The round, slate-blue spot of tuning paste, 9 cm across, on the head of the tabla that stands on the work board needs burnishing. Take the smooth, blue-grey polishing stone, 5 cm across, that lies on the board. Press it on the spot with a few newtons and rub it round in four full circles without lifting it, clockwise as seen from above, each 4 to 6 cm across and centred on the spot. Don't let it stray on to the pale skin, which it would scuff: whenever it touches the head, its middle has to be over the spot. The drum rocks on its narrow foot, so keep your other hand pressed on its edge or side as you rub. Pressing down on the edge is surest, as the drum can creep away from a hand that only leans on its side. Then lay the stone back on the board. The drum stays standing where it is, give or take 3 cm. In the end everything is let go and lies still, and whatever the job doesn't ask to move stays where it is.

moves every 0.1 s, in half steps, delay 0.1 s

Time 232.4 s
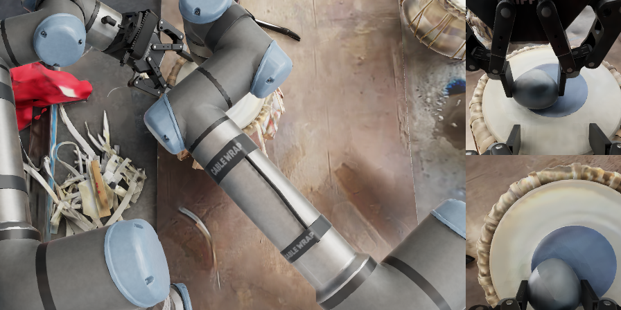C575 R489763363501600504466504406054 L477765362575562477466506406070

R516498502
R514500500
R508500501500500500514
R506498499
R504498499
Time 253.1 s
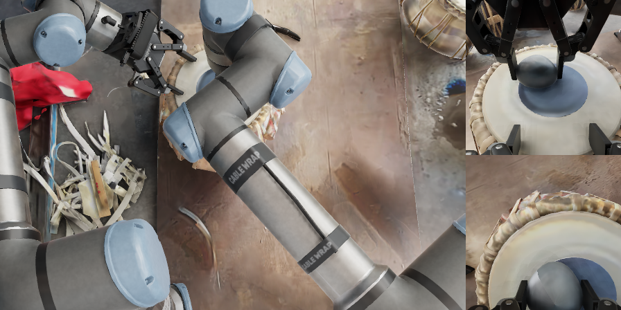C575 R497765359501600504466505406055 L477765362575562477466506406070

R498500456
R488500459
R478502461
R475502463
R468500472
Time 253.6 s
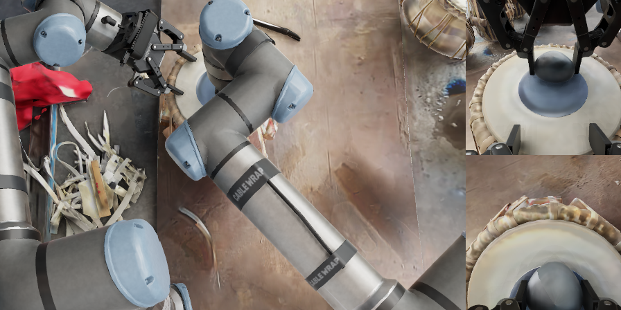C575 R496765353501600504466505406055 L477765362575562477466506406070

R463500481
R458500488
R459500494
R458500506
R462500517
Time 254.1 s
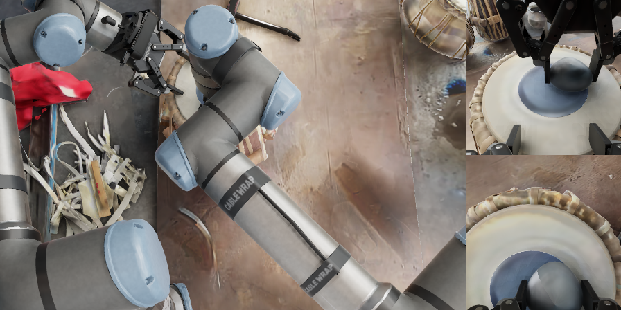C575 R491765350501600504466505406055 L477765362575562477466506406070

R463500525
R468500529
R479498535
R487498540
R496498543
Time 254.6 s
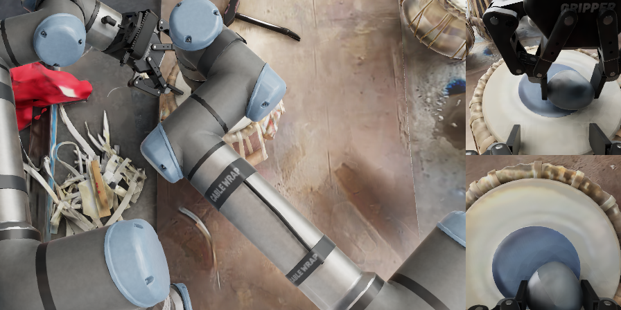C575 R485765354501600505466505406055 L477765362575562477466506406070

R502498544
R514498541
R523498537
R531498534
R534498530
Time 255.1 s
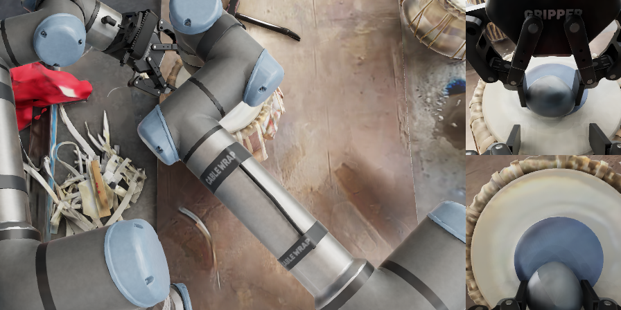C575 R486765360501600504466505406055 L477765362575562477466506406070

R539498519
R542498510
R547498502
R546498496
R544500486
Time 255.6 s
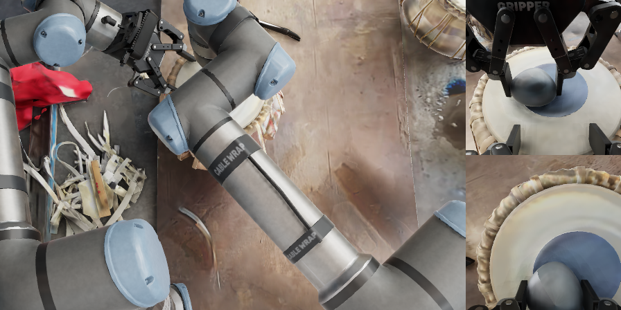C575 R491765363501600504466504406055 L477765362575562477466506406070

R500500500
hold
R494500503
R494500503
R496500503
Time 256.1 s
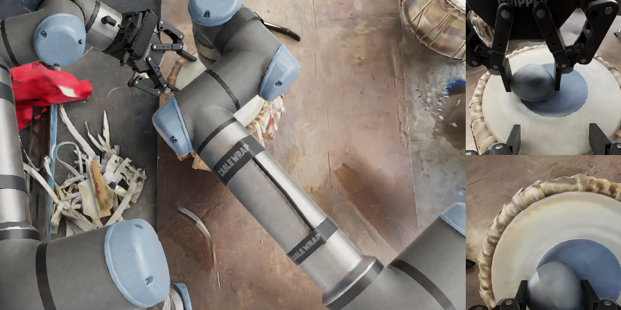C575 R492765362501600504466505406055 L477765362575562477466506406070

hold
hold
hold
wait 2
R511500494500500500460
R523500491500500500460
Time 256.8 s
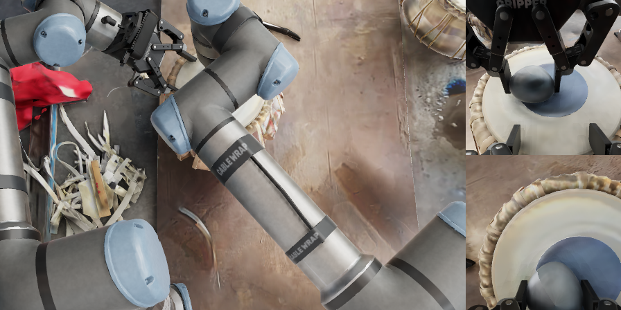C575 R492765363501600504466505406055 L477765362575562477466506406070

R535500487500500500460
R540500484
R537500475
R530500468
R523502460
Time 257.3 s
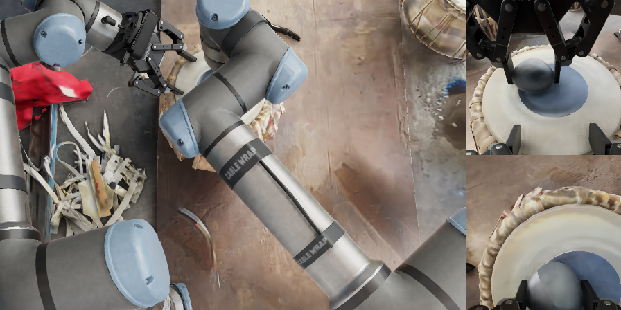C575 R496765361501600504466505406055 L477765362575562477466506406070

R516502457
R502502457
R492502457
R482502456
R478502459
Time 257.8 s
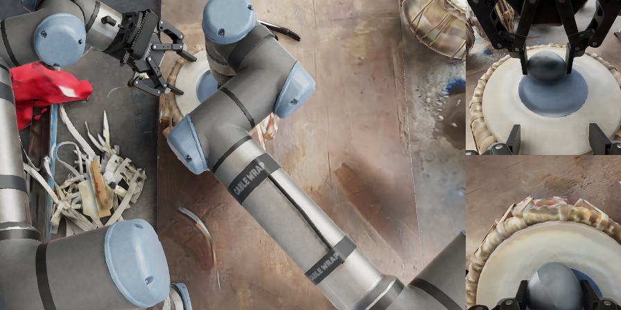C575 R498765355502600504466505406055 L477765362575562477466506406070

R469502468
R464502477
R457502484
R458502488
R458502502
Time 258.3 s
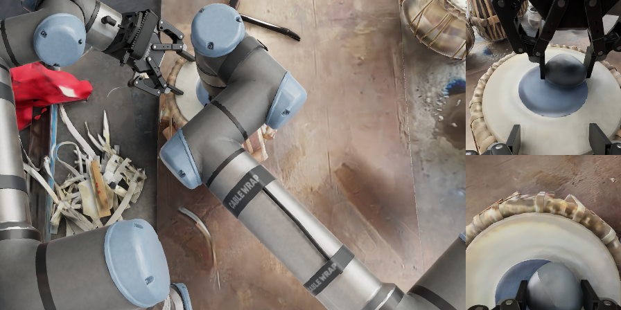C575 R494765351502600504466505406055 L477765362575562477466506406070

R459502512
R460500520
R463500523
R472500530
R481500537
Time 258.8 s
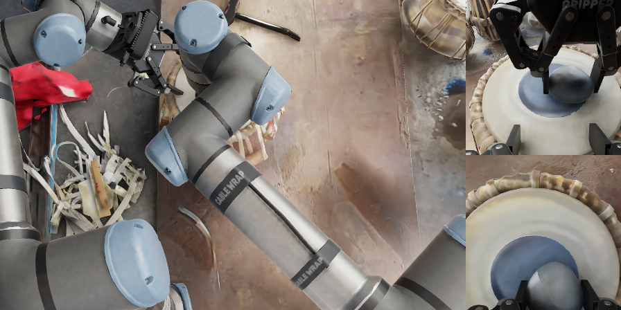C575 R487765353501600504466505406055 L477765362575562477466506406070

R490498542
R496498543
R508498541
R517498538
R525498537
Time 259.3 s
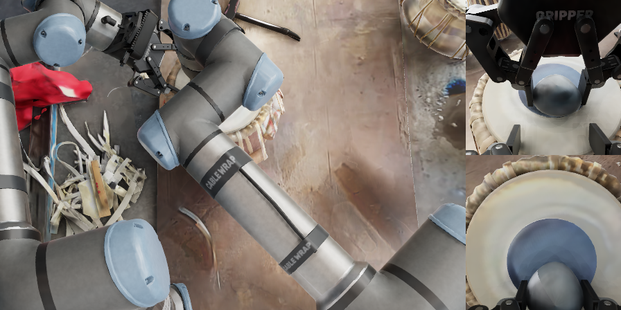C575 R485765358501600504466505406055 L477765362575562477466506406070

R529498534
R536498523
R540498515
R546498508
R545498502
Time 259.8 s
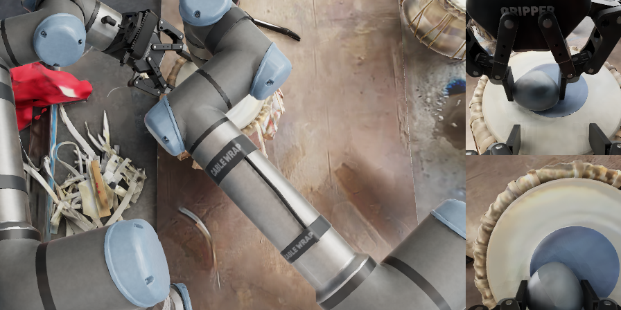C575 R490765363501600504466504406055 L477765362575562477466506406070

R545500490
R540500480
R538500470
R534500469
R523500462
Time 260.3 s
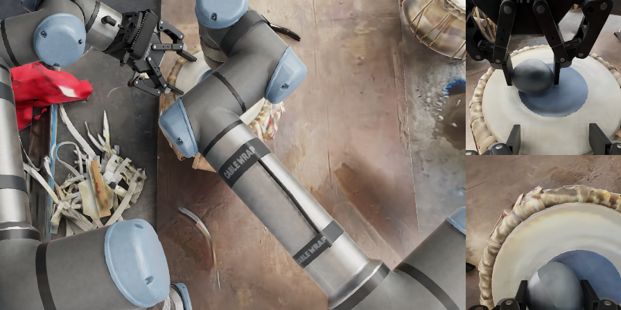C575 R495765361501600504466505406055 L477765362575562477466506406070

R515500460
R506502455
R500502456
R488502459
R479502463
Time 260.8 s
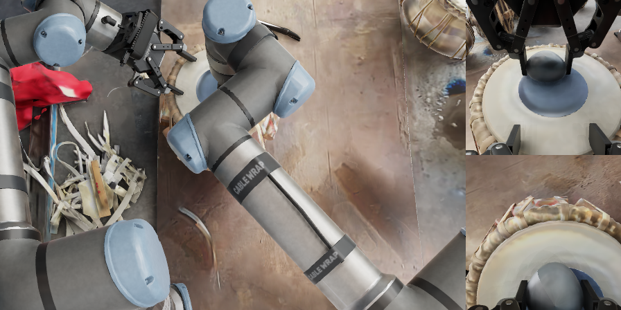C575 R498765355502600504466505406055 L477765362575562477466506406070

R469502466
R465502468
R461502479
R500500500
hold
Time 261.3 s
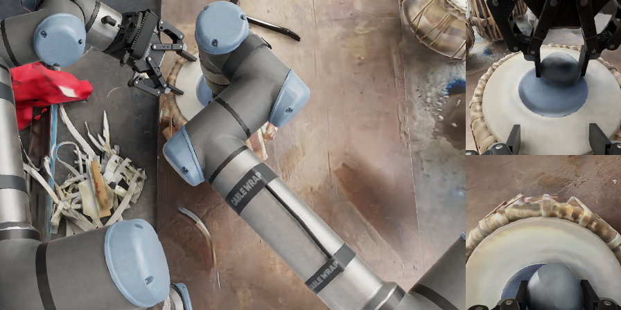C575 R495765352502600504466505406055 L477765362575562477466506406070

R506500503
R506500503
R506500503
hold
hold
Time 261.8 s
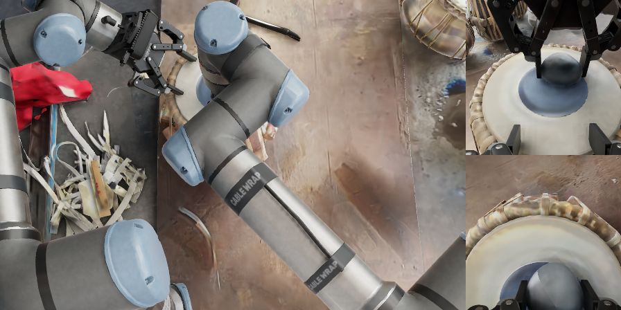C575 R495765352501600504466505406055 L477765362575562477466506406070

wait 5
R489500493
R478500489
R467500482
R461502479
R456502492
R456502502
R456500514
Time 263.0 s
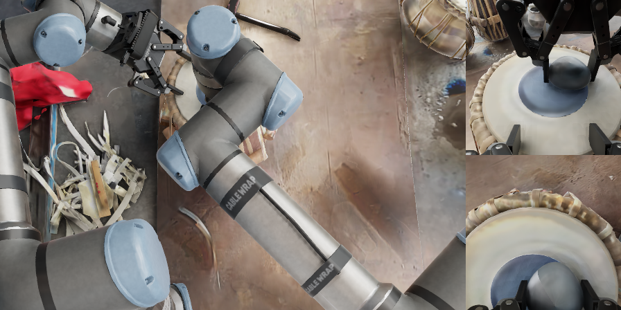C575 R492766350501600504466505406055 L477765362575562477466506406070

R458500518
R465500527
R474500534
R481500541
R486500542
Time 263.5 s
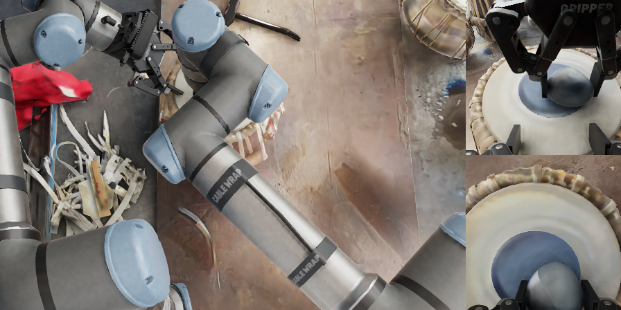C575 R486766354501600504466505406055 L477765362575562477466506406070

R500498542
R510498541
R520498540
R523496535
R530498526
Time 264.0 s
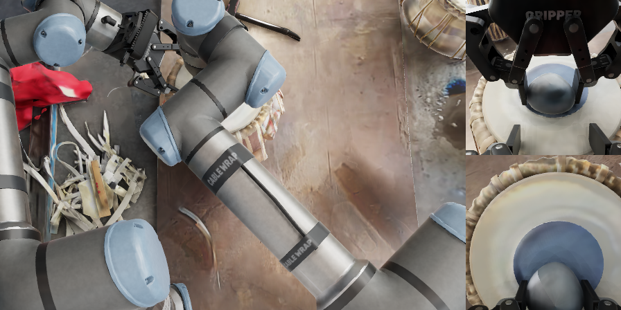C575 R487765360501600504466504406055 L477765362575562477466506406070

R535498517
R540498511
R539498507
R540500495
R538500485
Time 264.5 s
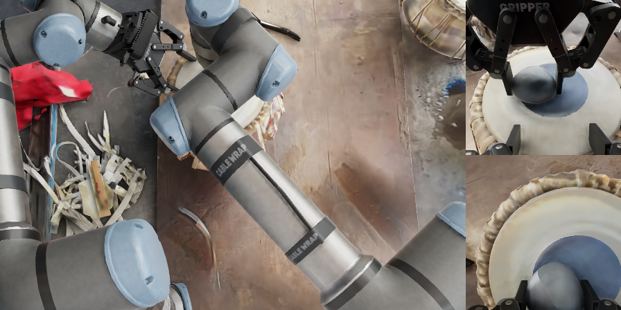C575 R492765362501600504466504406055 L477765362575562477466506406070

R537500475
R535500473
R524500466
R515500460
R506502455
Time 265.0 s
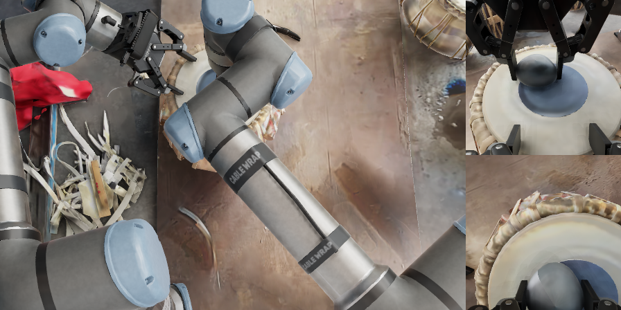C575 R497765359501600504466504406055 L477765362575562477466506406070

R500500456
R488502457
R478502461
R469502464
R465502466
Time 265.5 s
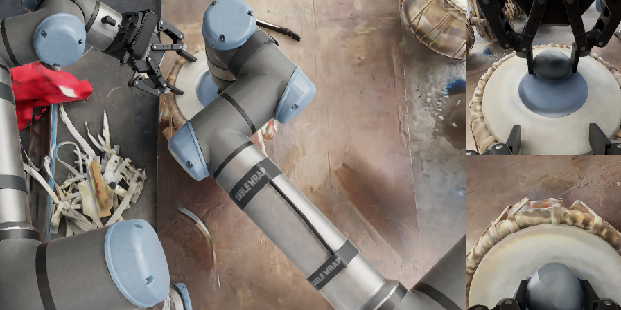C575 R498765354502600504466505406055 L477765362575562477466506406070

R459500477
R456500486
R451502495
R452502501
R455500512
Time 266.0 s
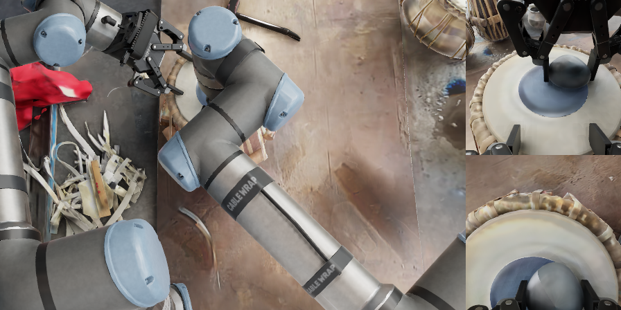C575 R492766350501600504466505406055 L477765362575562477466506406070

R461500522
R464500529
R468500531
R479498535
R487498540
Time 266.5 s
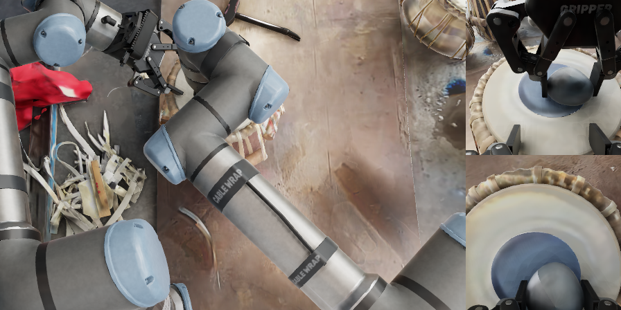C575 R487766353501600504466505406055 L477765362575562477466506406070

R498498545
R502498544
R513496539
R523496533
R530496530
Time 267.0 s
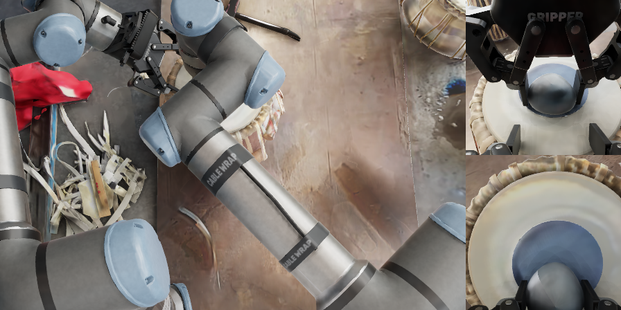C575 R486765359501600504466505406055 L477765362575562477466506406070

R532496526
R536498515
R539498505
R542500494
R541498490
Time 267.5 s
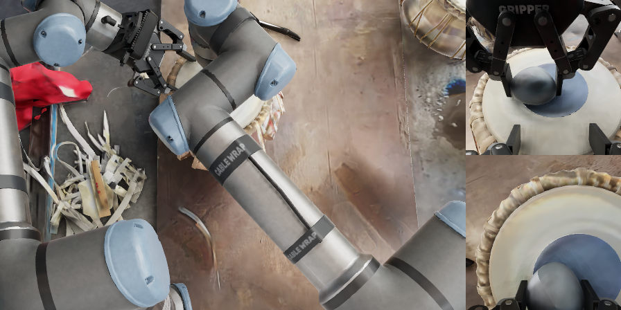C575 R491765363501600504466504406055 L477765362575562477466506406070

R535500479
R530500472
R525500464
R521500463
R508500458
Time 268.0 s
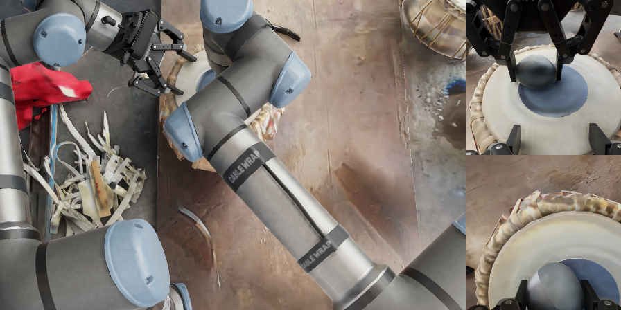C575 R497765360501600504466504406055 L477765362575562477466506406070

R498500456
R488500455
R484500458
R475500463
R466500470
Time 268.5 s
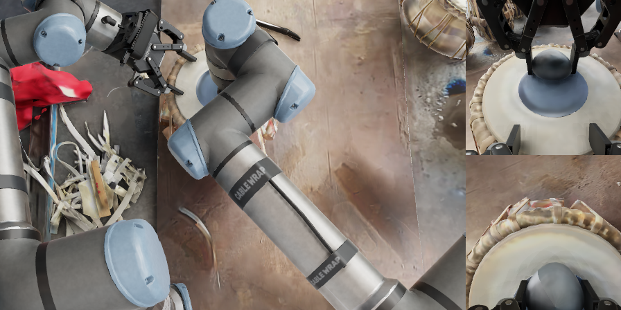C575 R498766354502600504466505406055 L477765362575562477466506406070

R458500475
R457500480
R454500490
R454500502
R453500511
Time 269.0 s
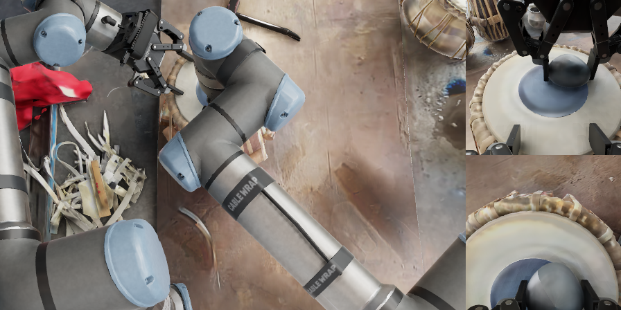C575 R492766350501600504466505406055 L477765362575562477466506406070

R456500516
R463500525
R470498532
R475498540
R481498539
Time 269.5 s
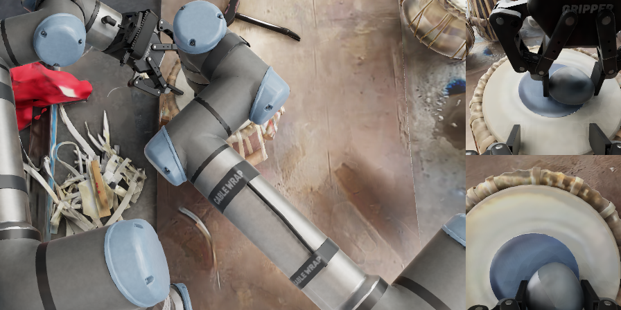C575 R487766353501600504466505406055 L477765362575562477466506406070

R494498541
R504498540
R514496541
R517496538
R524496531
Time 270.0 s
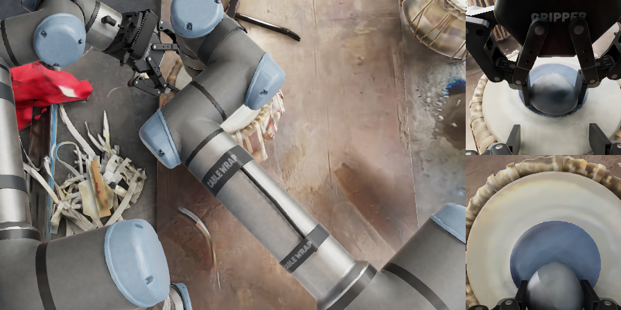C575 R486766359501600504466505406055 L477765362575562477466506406070

R532496524
R539498517
R538498513
R538498499
R539498489
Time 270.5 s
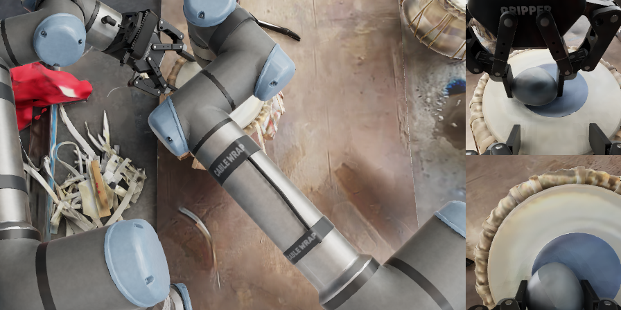C575 R491765363501600504466504406055 L477765362575562477466506406070

R540500480
R535500477
R528500468
R519500463
R512500456
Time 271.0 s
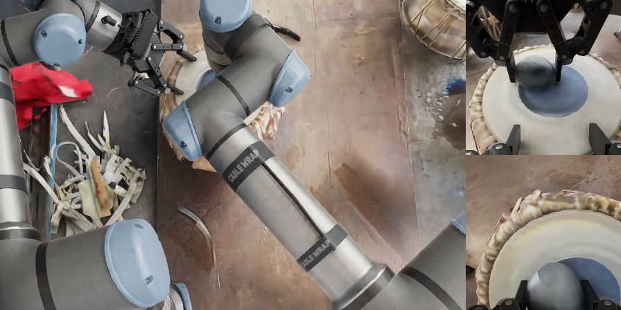C575 R496765360501600504466504406055 L477765362575562477466506406070

R506500457
R492500457
R482500460
R474500461
R471500464
